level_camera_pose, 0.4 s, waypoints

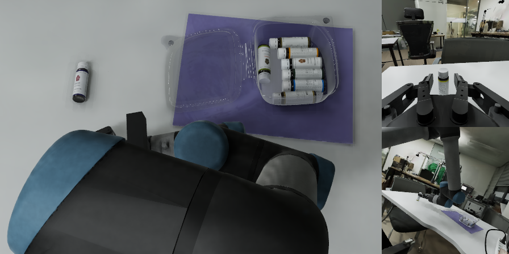R -207 942 423, -98 20 -8, -8 0 100, 42. Camera 1007, 0 88 48, 100 0 0
R448735356402520492492500600042

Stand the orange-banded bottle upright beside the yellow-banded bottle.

R470726364408539506514517598082
